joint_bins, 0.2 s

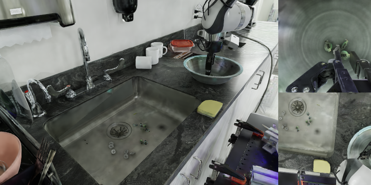R joints -28 6 -6 -143 2 148 -47, 389 -269 182, 0 0 -100, -16 99 0, 20. Camera 193 590 572, 50 -69 -52, -82 -57 -3

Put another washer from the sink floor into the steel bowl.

128 126 128 128 127 125 130 120
